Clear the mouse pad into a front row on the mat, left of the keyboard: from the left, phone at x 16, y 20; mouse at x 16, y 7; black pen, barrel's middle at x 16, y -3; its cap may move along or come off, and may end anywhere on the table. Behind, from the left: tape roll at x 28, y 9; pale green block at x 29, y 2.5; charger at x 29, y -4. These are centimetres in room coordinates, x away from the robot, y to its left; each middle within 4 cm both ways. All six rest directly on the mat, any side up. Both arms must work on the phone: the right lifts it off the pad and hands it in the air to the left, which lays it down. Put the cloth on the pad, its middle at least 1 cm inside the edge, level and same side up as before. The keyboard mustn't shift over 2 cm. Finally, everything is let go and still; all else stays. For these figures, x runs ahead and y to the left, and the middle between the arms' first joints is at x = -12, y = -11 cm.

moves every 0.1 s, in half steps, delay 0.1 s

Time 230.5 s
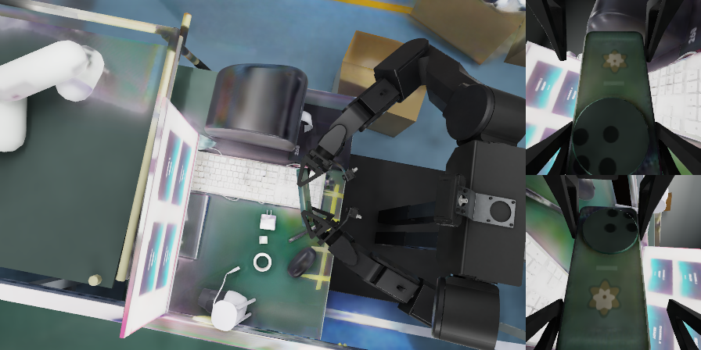C581 R532776285446537425469408476099e609757377 L535782267430508571533592523075e629780186

R533484545 L526494474
R514490531495510492500 L517506463505490490490
R503488514483520485500 L503504454513482483490
R497494508479524482500 L499506438514474479490
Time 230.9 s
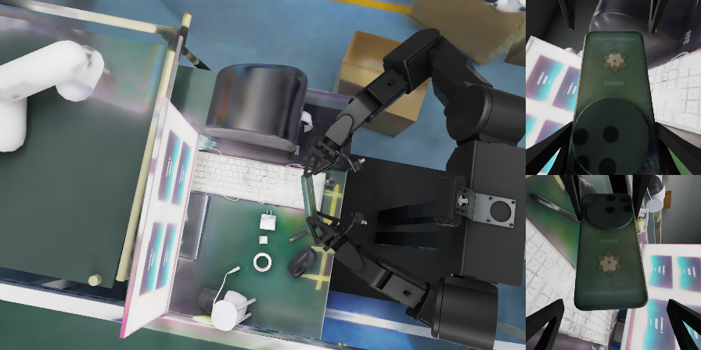C581 R536774291445537426464409481099e616753381 L538782261428508569536589528075e635777183

R492496493475524482500 L504510440516474475490
R485498489475526482500 L502506442518474477490
R482502493475526480500 L500506440518474477490
R484506497477526480500 L500508440518474475490
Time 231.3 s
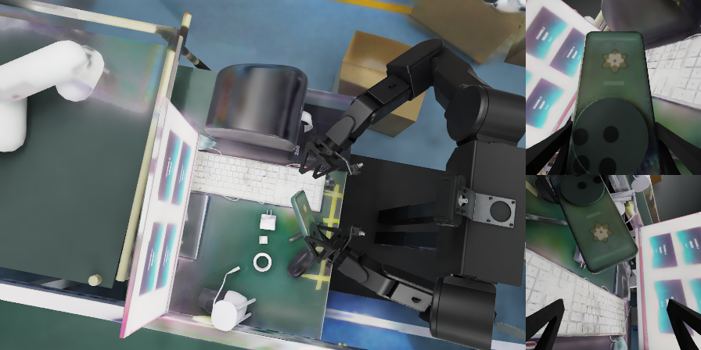C581 R534772290437533430451413503099e620759376 L538785250419515556545577545075e644774185

R480510499477528480500 L500508440516474477490
R480514501476528478500 L500506440516474477490
R480516501476528478500 L502508440516474477490
R480514503478528478500 L502506440516474477490
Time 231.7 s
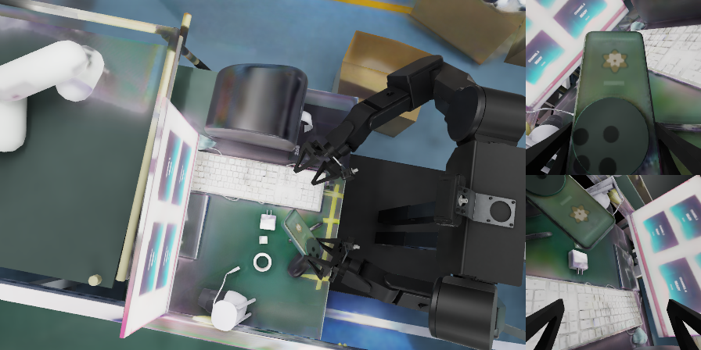C581 R532772288429531437442423526099e623766368 L537789238413524543548561563075e651771189

R482516501478528476500 L502508440516474477490
R480514499476528478500 L500506440516474477490e514490499
R480516499476528478500 L502508440516474477490e509490491
R482518499476528476500 L502508442514478479490
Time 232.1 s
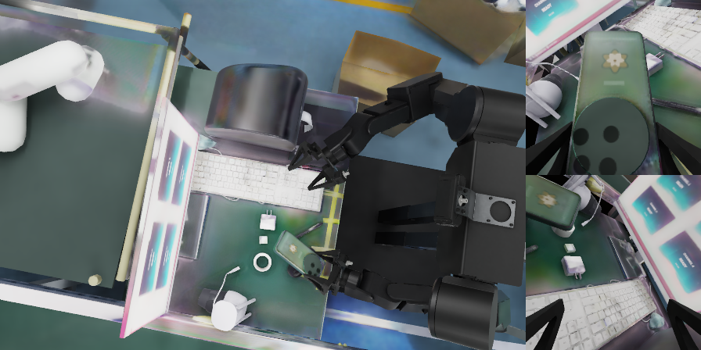C581 R528773287423532445439437549099e625773359 L538792227412536530544542580075e654769192

R482516501476528476500 L503508436514476477490
R482516499476528478500 L501508436514476477490
R484516499478528478500 L498504440514476479490
R484518497476528476500 L498504440514476479490e493500483
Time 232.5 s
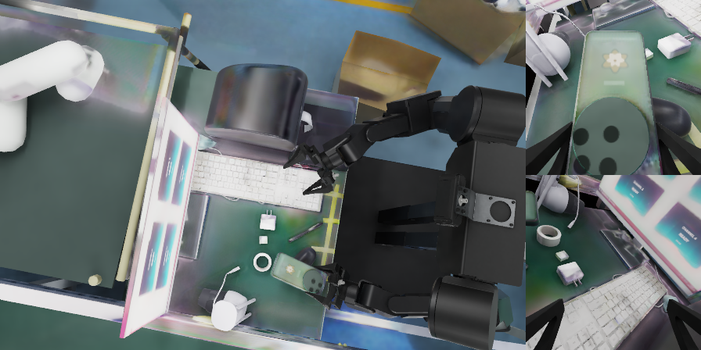C581 R525773286418535455443455569099e626779347 L539796215416550520535523591075e655769192

R484516497476526476500 L492500443515476481490e487504481
R484516497476526478500 L492502445513480481490
R486518497477524480500 L488500443511480485490
R492518495483516485500 L489500459505486490490
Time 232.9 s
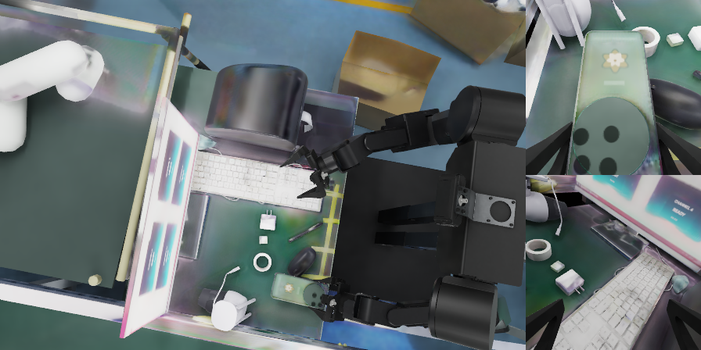C581 R521774285416540464452474584099e626784335 L540798204423562513521505598075e654769191

R494518500489512487500 L492510475502492494490
R494518504491512487500 L495520484502496496490
R494518500489510487500 L495526484502496494490e491500485
R496516498491508489500 L497526484502496494490e491500483
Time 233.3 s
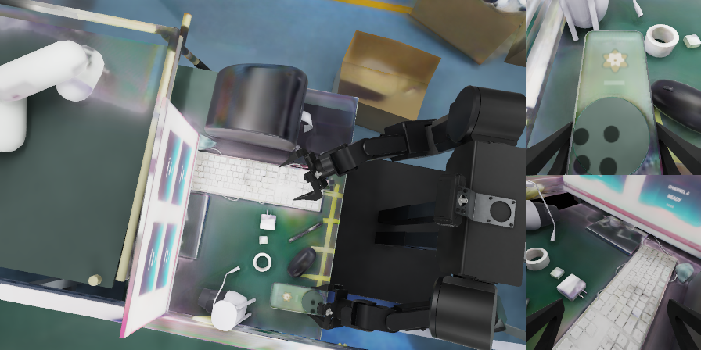C581 R520774284415543468458484589099e626786328 L539800200425565510515501599075e653770190

R496516504493508489500 L495520488
R498516504495508492500 L496518496500498498490
R498516502495508492500 L496514496
R494520500489512487500 L494510498
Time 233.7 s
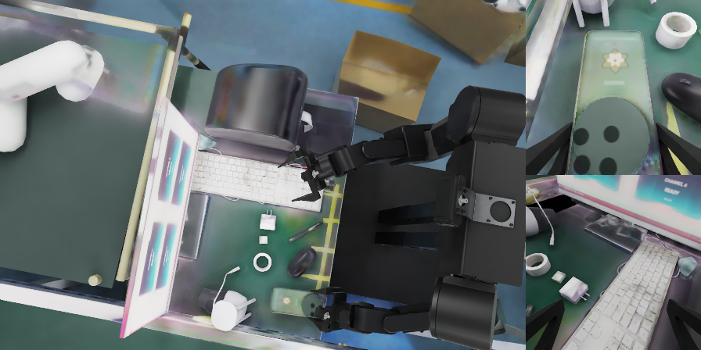C581 R519774284416545470462490592099e625787324 L539804198426567509512500599075e653770189

R490520499483518483500 L494504500
R492518497489512487500 L496502500
R498514498496504494500 L496502500
R502516504 L496502500
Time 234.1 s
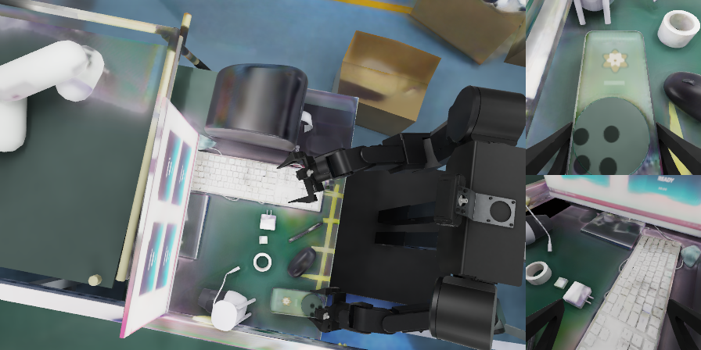C581 R518775283416547473469499595099e624788318 L539804197427567508512500599075e652770189

R502516504 L496502500
R502516504
R502516504
R502514504
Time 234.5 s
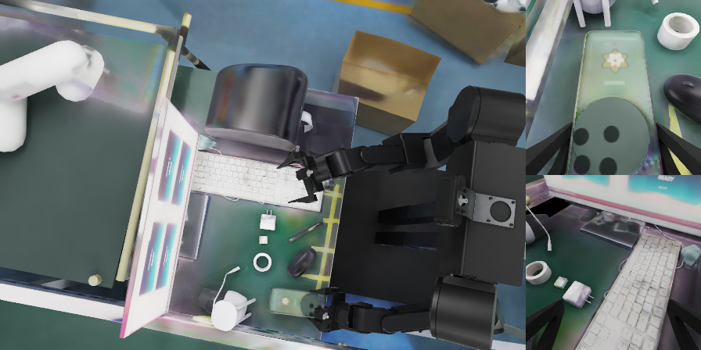C581 R518775283416548473469499595099e624788318 L539804197426567509512500599075e652770189

R502510504
R500506504
R500502502
hold
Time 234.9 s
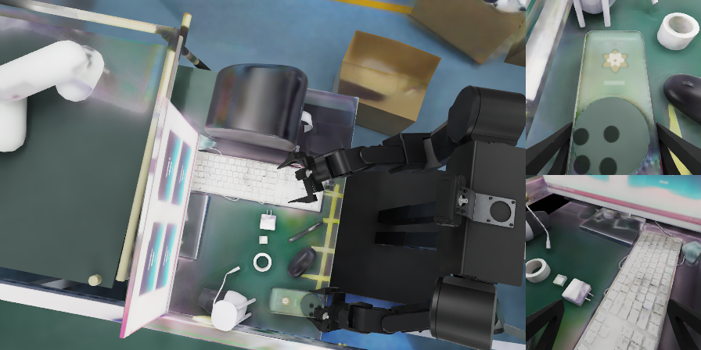C581 R518776283417549473469499595099e625788318 L539804197426567509512500599075e652770189

hold
hold
R500500500500500500460 L500512500
R500500500500500500460 L500522500502500500490
R500500500498500500460 L502528502
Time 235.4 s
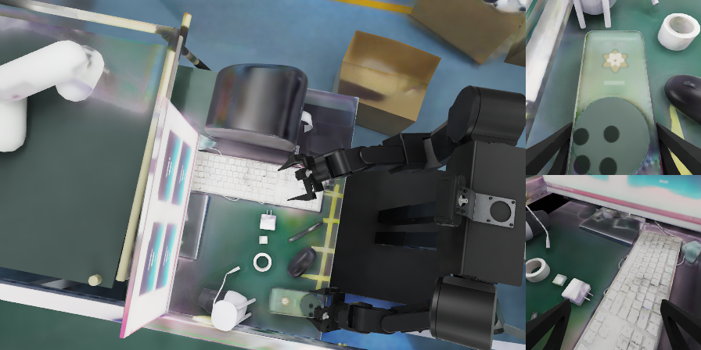C581 R518777283417549474469499595076e625788318 L538805197426566508512501599075e652770189

R500500500498500500460 L504524502502500500490
R500500500500500500460e495498518 L502520502
R500500498500500500475e494498522 L504518502
R500500494502496500494 L504518502
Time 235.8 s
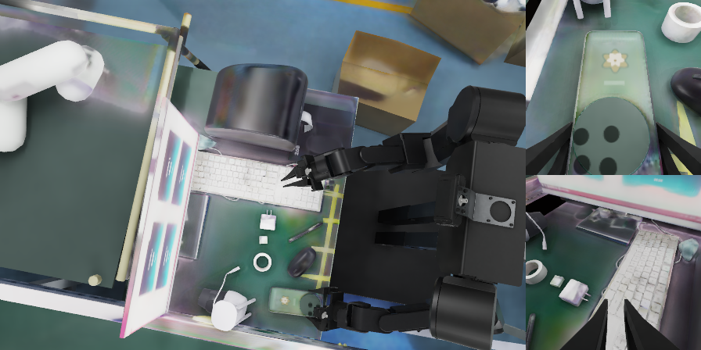C581 R517777285417549475472500596015e625788318 L538809197425566509512500599075e652770189

R498496498 L504518502
R498496500 L504516502502500500490
R496496500 L504510502
L504506504
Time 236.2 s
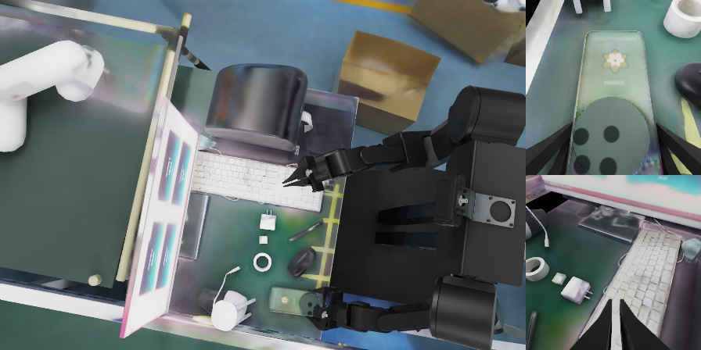C581 R518777284417550474470500595007e625787320 L538811197425565509512500599075e652770189

L504504504
L502504502e500498494
L502502502e500498494
L504502504
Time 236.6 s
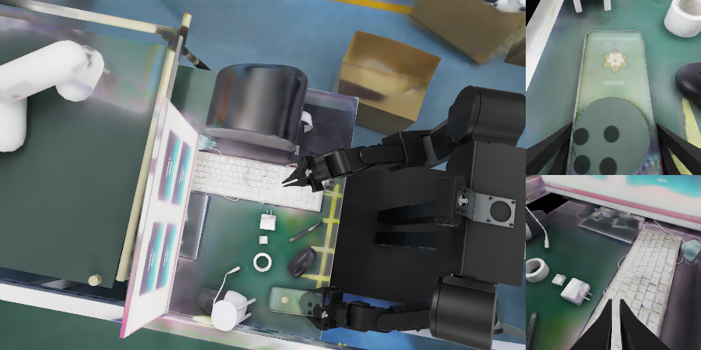C581 R518777284417549474470500595007e624787320 L538812197425565509512500599075e652770189

L504502500
L504502500
L504502500
L504502500
hold
L502502500500498500519
L502502500500498500519
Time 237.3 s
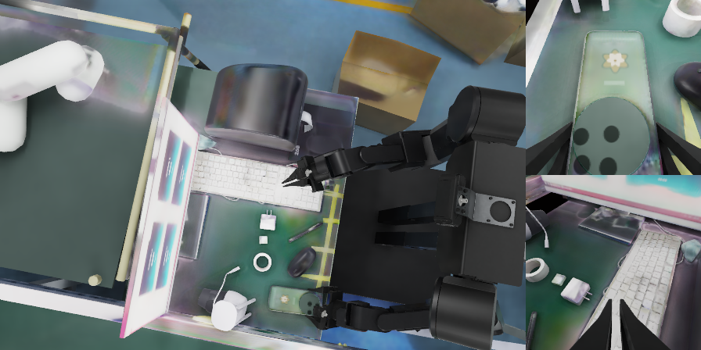C581 R518777284417549474470500595007e624787320 L538812197425565510513500599075e651770188

L500500500500500500517
hold
hold
hold
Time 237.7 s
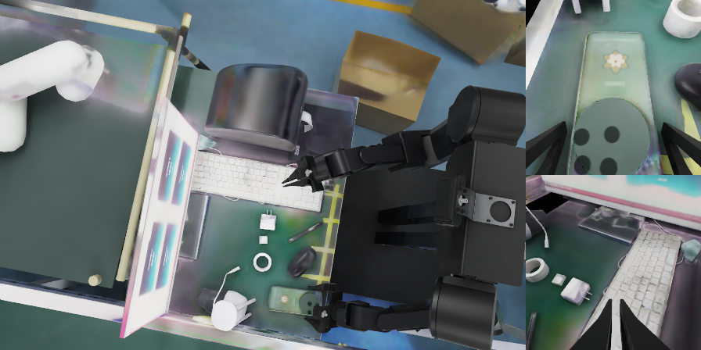C581 R518777284417550474470500595007e624787320 L538812197425565509512500599092e652770188

hold
L506480500
L512462499
L518434497
L519414493
L515410493498500506500
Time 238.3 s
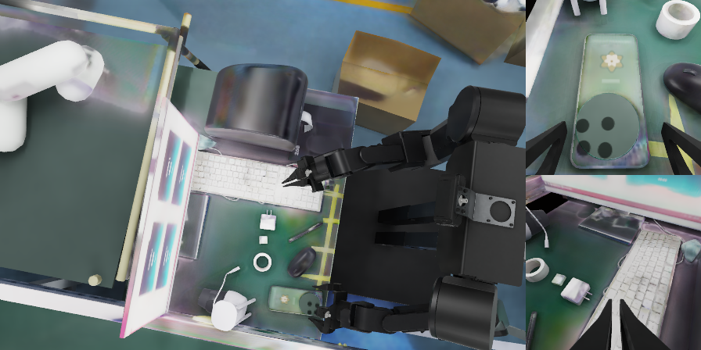C581 R518777284417550474470500595007e624787320 L541808198427567510513499599092e654769188

L512418495498500506500
L506450494
L500474494
L498492494
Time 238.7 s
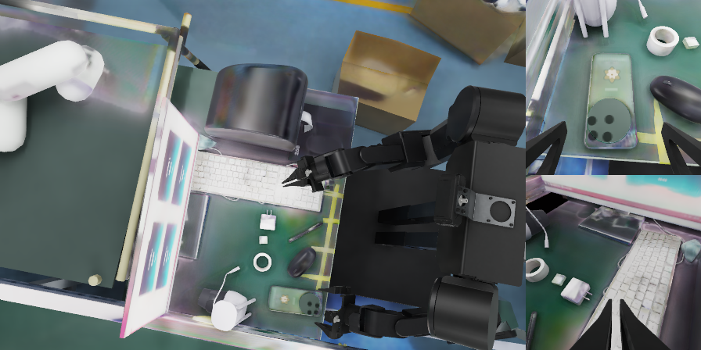C581 R518777284417550474470500595007e624787320 L544794198425566510513500599092e657766187

L498492496
L498492496
L500494496
L500496498
hold
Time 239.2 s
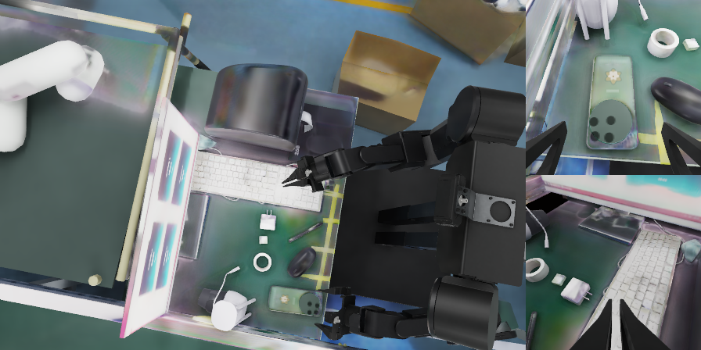C581 R518777284417550474470500595007e624787320 L543794197425566509512500599092e657766187

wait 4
R496504504e496500500
R479514512500508496500e484500499
R456532527501516490500e464500495
R431544535503522486500e443500490
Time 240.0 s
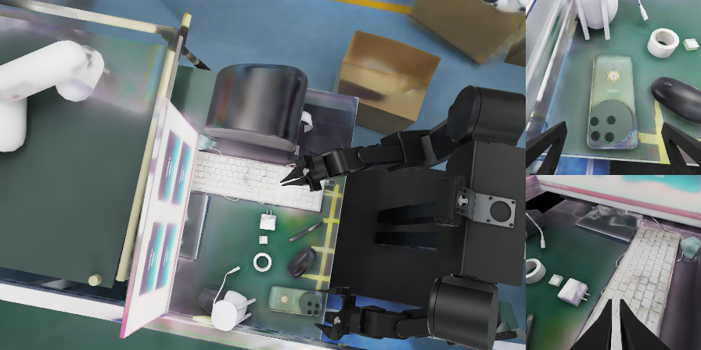C581 R516779285417551476473501596007e622787320 L543793197425565509512500599092e657766187

R417556544503530482500e427498485
R406562545501534480500e415496478
R402564549502536478500e406490475
R404564553504540476500e398482474
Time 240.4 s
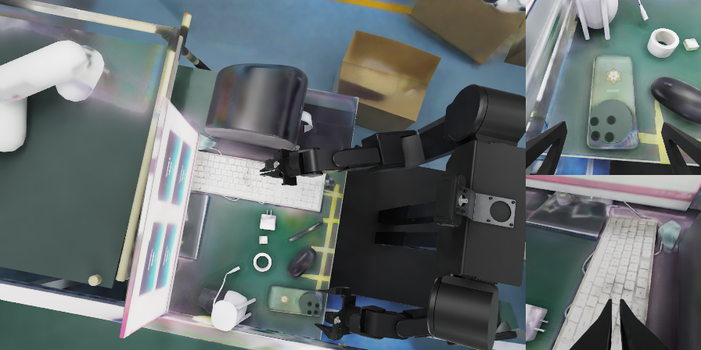C581 R499789295421561495494500600007e607786319 L543793197425565509512500599092e657766187

R406558549504542476500e394476472
R413552542504540476500e392468472
R423542538506540476500e392460470
R433532533506538476500e398456470
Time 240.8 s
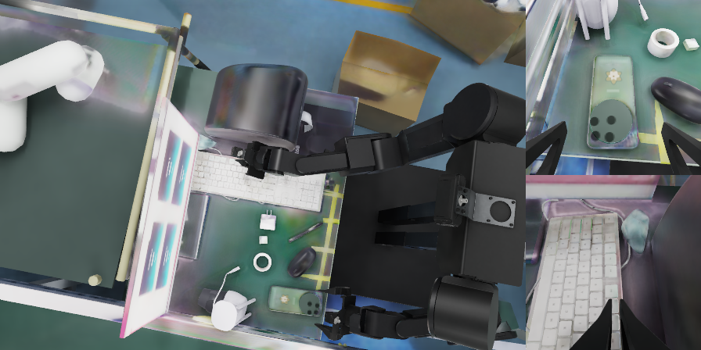C581 R481797308433571521524494597007e587781316 L543793197425565509512500599092e657766187

R444524524506534478500e406452471
R455514517507532482500e414450472
R465506509507528484500e426450474
R476502502507522486500e438454475
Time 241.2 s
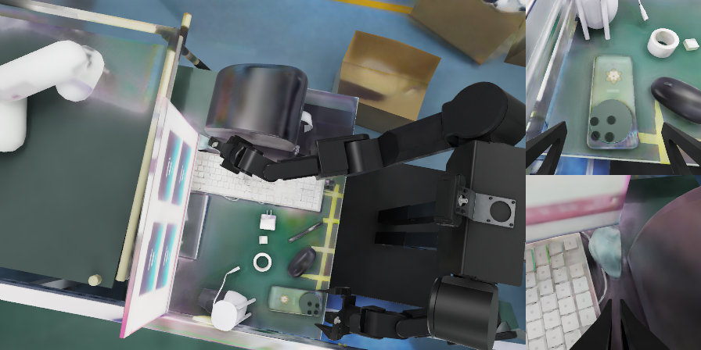C581 R471799316449576541547485587007e569772313 L543793197425565509512500599092e657766187

R482498497505518488500e452460476
R488500493503512490500e463470479
R493502487500506494500e479482482
R499504486e493494487
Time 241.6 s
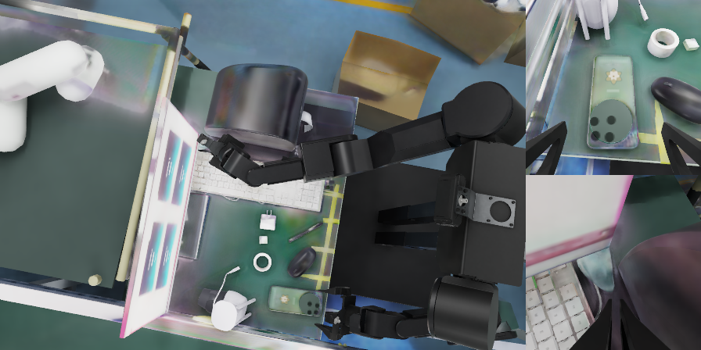C581 R467798318459577549556478580007e560764311 L543793197425565509512500599092e657766187

R503504484
R501502484
R501500486
R501500486
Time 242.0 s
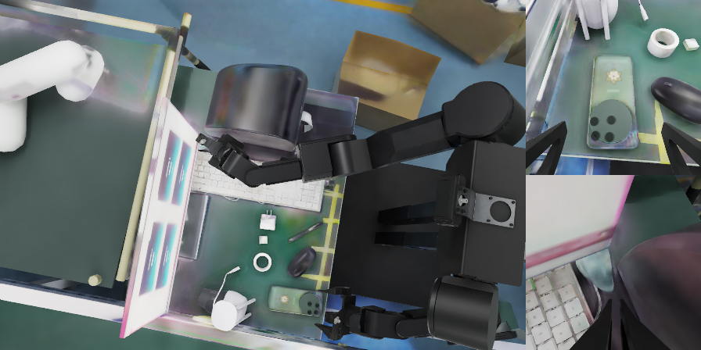C581 R467798318460577550556478580007e559764310 L543793197425565509512500599092e657766187

R501502488
R501500492
hold
hold
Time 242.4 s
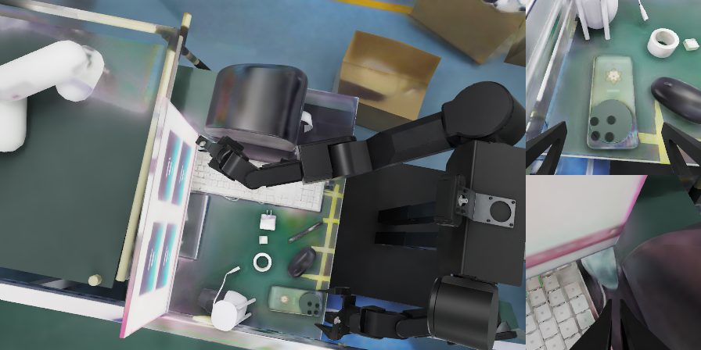C581 R467798317460577549556478580007e559764309 L543793197425565509512500599092e657766187

hold
R500516504e500500498
R501550516e504502498
R510584523e504504498
R518584521499502492500e504504500
R517554509499502492500e502502500
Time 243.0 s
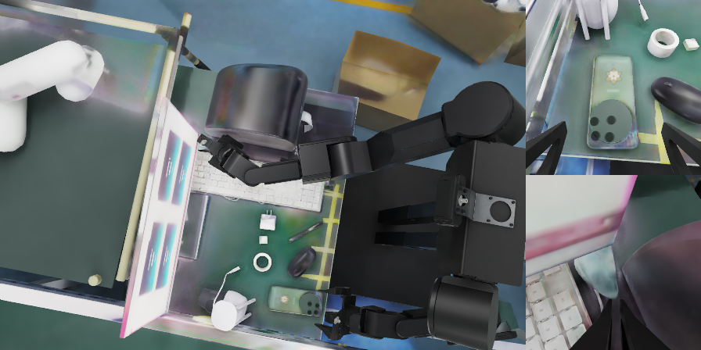C581 R466805320458576550557479580007e559764309 L543793197425565509512500599092e657766187

R510526501
R502508498
R502506498
R502506498
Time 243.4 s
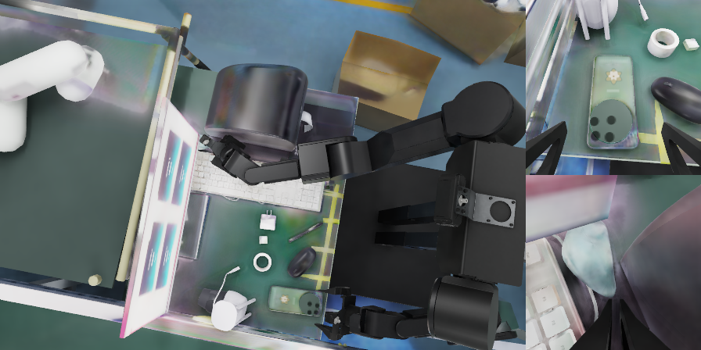C581 R467810321460577550556478579007e559764309 L543793197425565509512500599092e657766187

R502506498
R502504498
hold
hold
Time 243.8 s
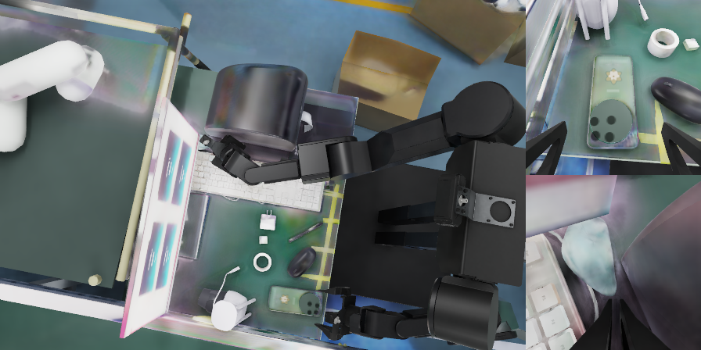C581 R468810321461578549556478580007e559764309 L543793197425565509512500599092e657766187

hold
R497500488e494494502
R494500471e482482503
R490496467e478478502
R492496477504494500500e486486501
R499500492
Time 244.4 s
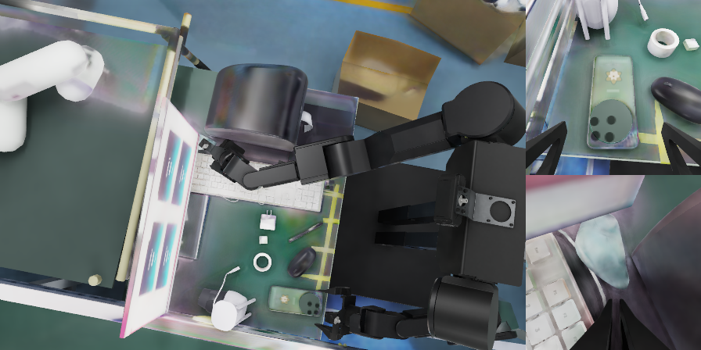C581 R467810317461578549558479579007e556762309 L543793197425565509512500599092e657766187

R500504498
R502504498
R502504498
R502504500
R502504500
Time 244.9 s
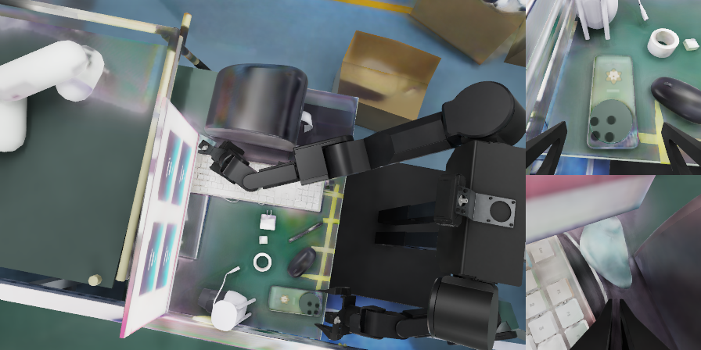C581 R467810316460577549558479579007e556761309 L543793197425565509512500599092e657766187

R502504500
R502504500
R502504500
R502504500
R502504500
R502504500
R502504500
R502480504502500504540
R501456508503502508540
R492444499504502522538
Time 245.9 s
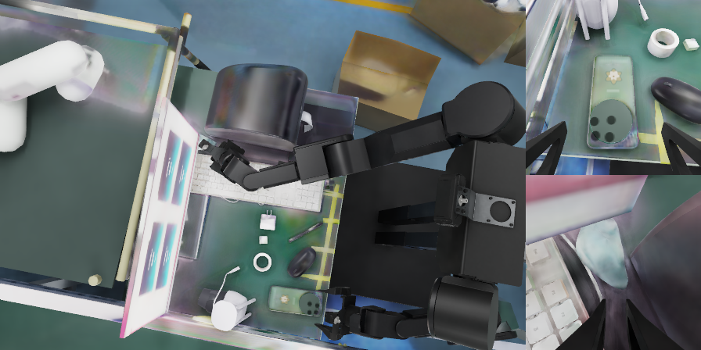C581 R467809317461577550558478579019e556761310 L543793197425565509512500599092e657766187

R481438487504504532518
R483454487502504524507e500500498
R489470489499502512500e494494504
R488474501504500506500
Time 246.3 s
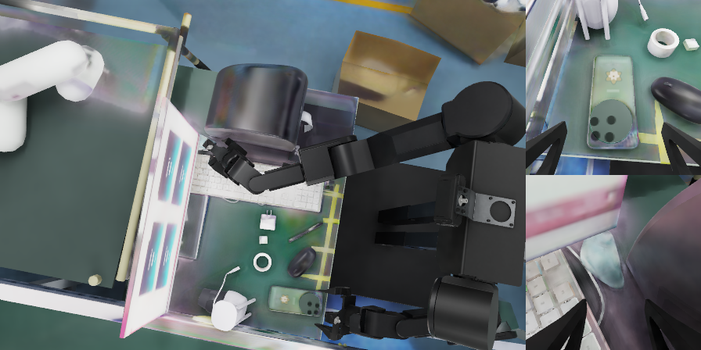C581 R467804315453571552561484577055e559764310 L543793197425565509512500599092e657766187

R489474511502502506500
R489476511502502506500
R489474511502502506500
R491478511
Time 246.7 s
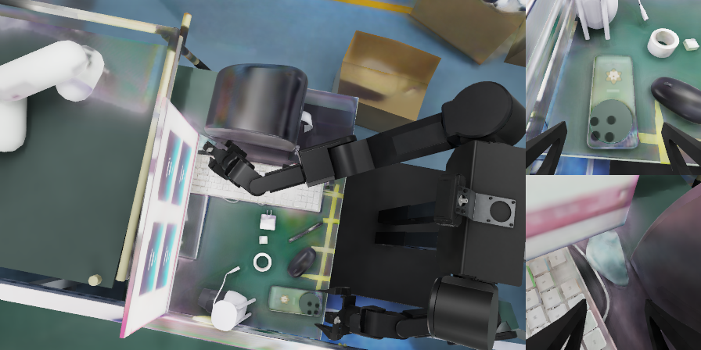C581 R467803314452571552561484578055e559764310 L543793197425565509512500599092e657766187

R491482511
R495490510
R500496504
hold
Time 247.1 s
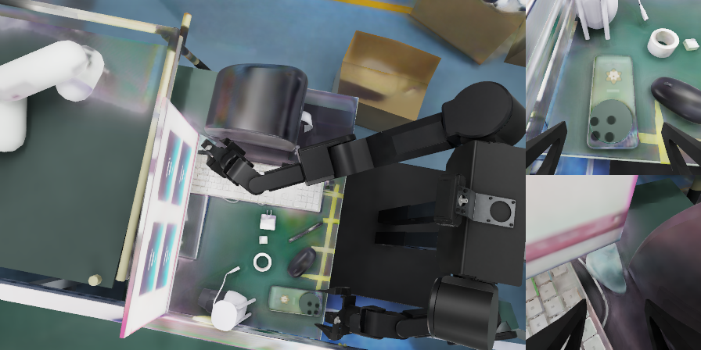C581 R466801315451570553562485577055e558763310 L543793197425565509512500599092e657766187

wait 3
R500502500500500502500e502502498
R494504502502498506500e504504498
R488508499499498512500e506506496
R486514499497498516500e508508495
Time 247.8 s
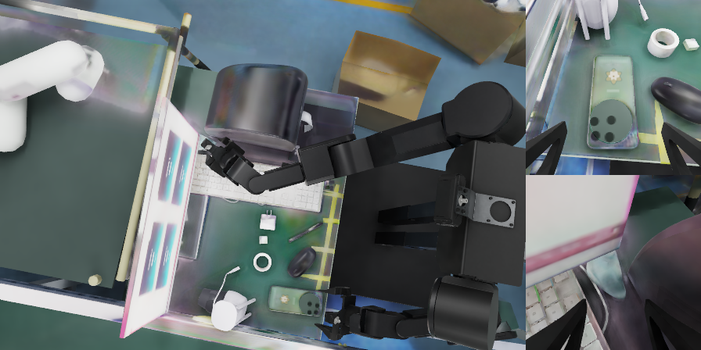C581 R465799316449567554562485577055e558763311 L543793197425565509512500599092e657766187

R486518499497498520500e513512493
R490524495496498522500e517514489
R494526496496500522500e519516487
R498526496496502522500e517516487
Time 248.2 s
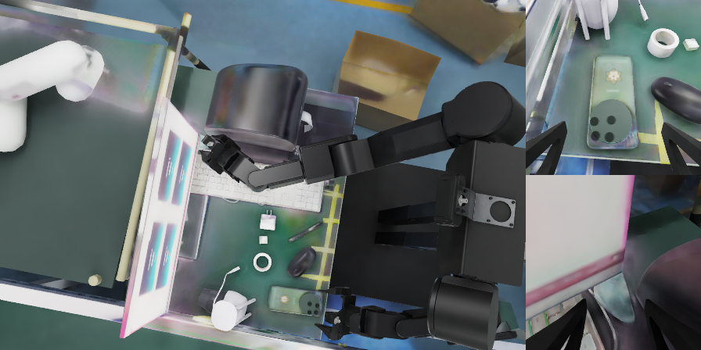C581 R459798319435555553562498578055e560765310 L543793197425565509512500599092e657766187

R498522494494504524500e515512485
R503524488495504520500e515512485
R505522492495504516500e513510485
R507520492497504512500e509508487
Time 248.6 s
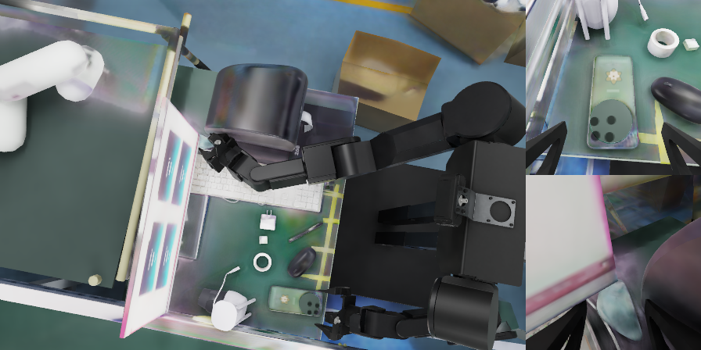C581 R457798320428543554563510577055e562767310 L543793197425565509512500599092e657766187

R506518494496504506500e505504490
R507518492e503502492
R507518492
R507516492
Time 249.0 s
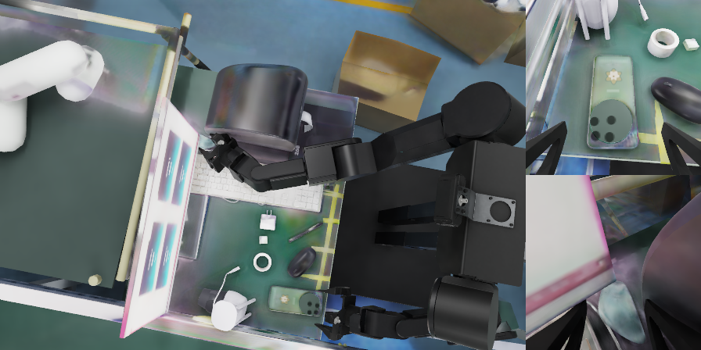C581 R457798320426538555564515576055e563768309 L543793197425565509512500599092e657766187

R507516492
R507516492
R507516492
R507516492
R505514492
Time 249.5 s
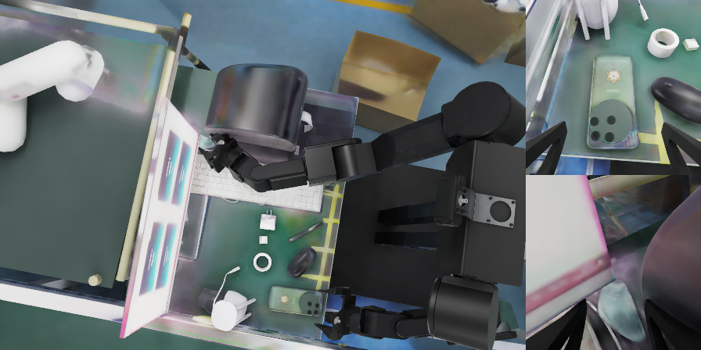C581 R458799320426539555564515575055e563768308 L543793197425565509512500599092e657766187

R503510492
R500502494
R498498494
R498496496
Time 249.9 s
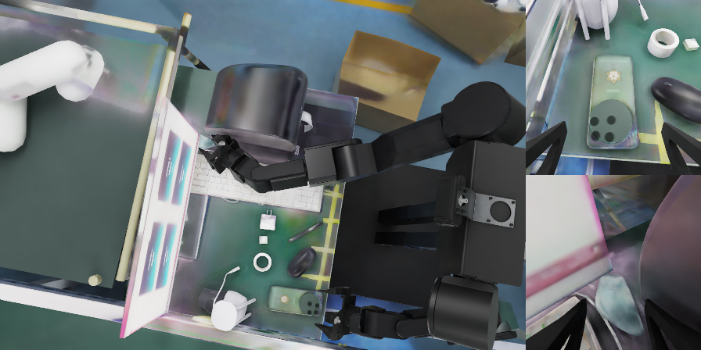C581 R458801320427540555565515575055e564768308 L543793197425565509512500599092e657766187

R498496498
R498496498
R498496500
R498496500
R498496500
hold
R498502502498502500500e496496502
R496508504492508499500e484486503
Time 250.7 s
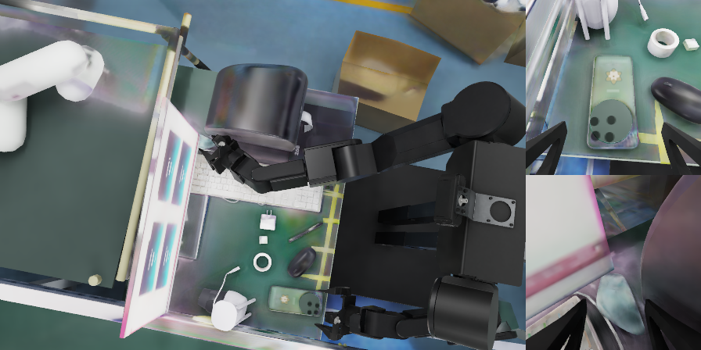C581 R458801320427540555565515575055e563768308 L543793197425565509512500599092e657766187

R493516510488514495500e468472504
R489516511488516493500e456462505
R489508509490516493500e456460505
R494506506494510494500e470470502
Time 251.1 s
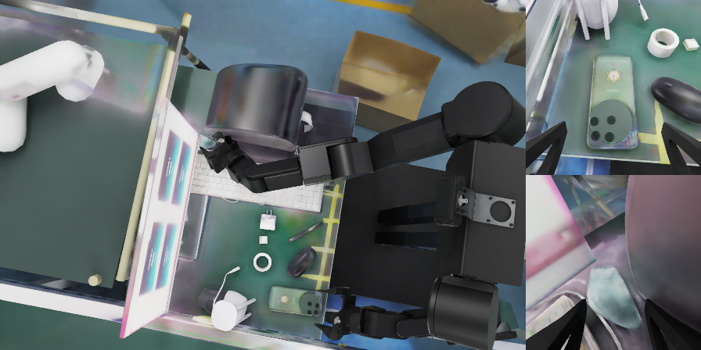C581 R459805321433547557572520567055e560765309 L543793197425565509512500599092e657766187

R498504504500504494500e486486501
hold
hold
R496494502
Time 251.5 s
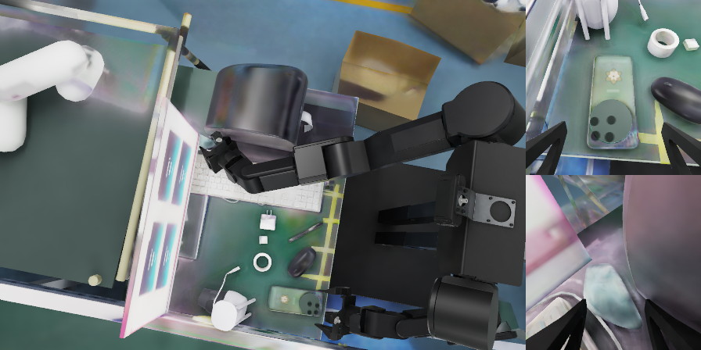C581 R459807321438551559575519563055e556761309 L543793197425565509512500599092e657766187

R496492504
R496494502
R496494502
hold
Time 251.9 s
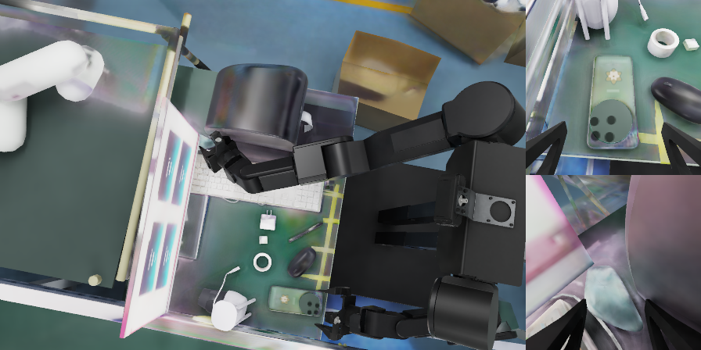C581 R458806322438551560576519563055e556761309 L543793197425565509512500599092e657766187

hold
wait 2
R498512500494502500500e494492502
R494528502482508497500e476474504
R494532504480510495500e469466506
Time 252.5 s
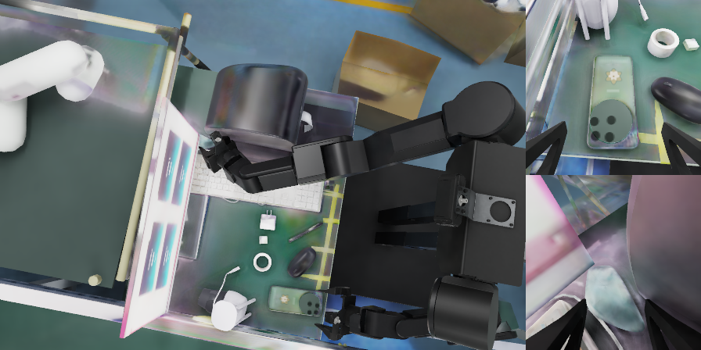C581 R458806321438551559576520562055e555761309 L543793197425565509512500599092e657766187

R495514508490506495500e480478505
R506514504496502496500
R506510506
R505510508
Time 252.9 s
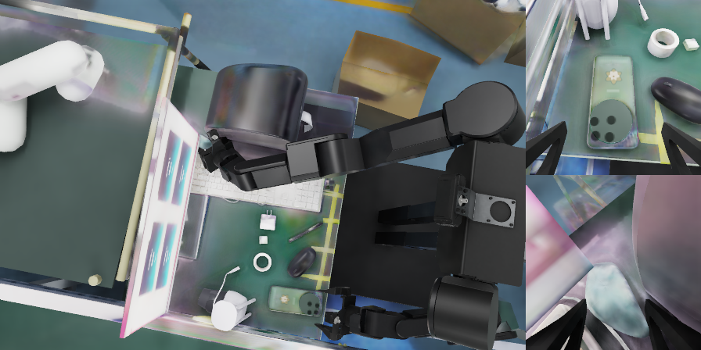C581 R456809321441557557578524558055e551756309 L543793197425565509512500599092e657766187

R508510507
R508510507
R504504506
R504504506
R504504504
R504504502
R504504502
R504504502
R504506502
R504504502
R502502502
R502502502
R502502502
R502502504
R502502502
R502502502500500500460
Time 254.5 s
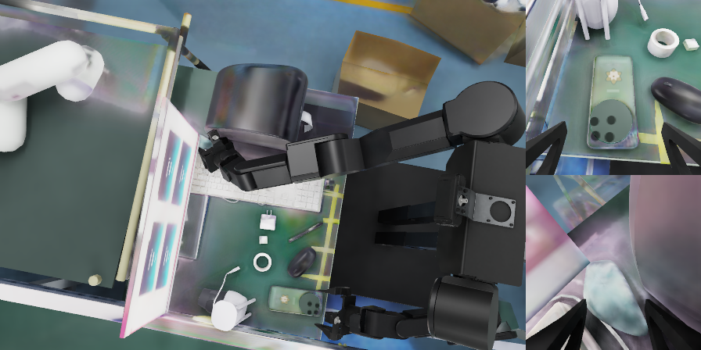C581 R457809321441557557578524558055e551756309 L543793197425565509512500599092e657766187

R502502502500500500460
R502502504500500500466
R500502504500500498486
R500502504502500498489
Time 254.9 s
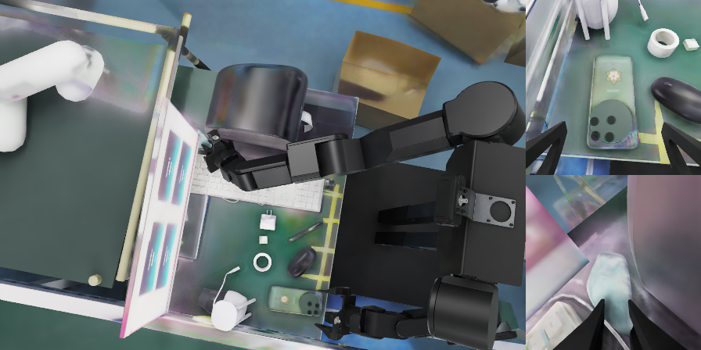C581 R457809321441557557578524557021e552757309 L543793197425565509512500599092e657766187

R500500504502500500489
R500502504500500498489
R504488502502498500490
R506476498506496502490
R508464499507496509490
R502452494507494513490
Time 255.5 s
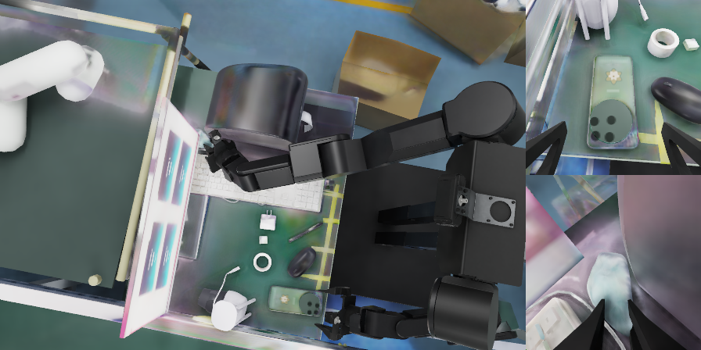C581 R459809321441558557578522559021e554759309 L543793197425565509512500599092e657766187

R492452495503496512490
R484458495501498512490e499500512
R480464497501498510490
R480464499505498508490
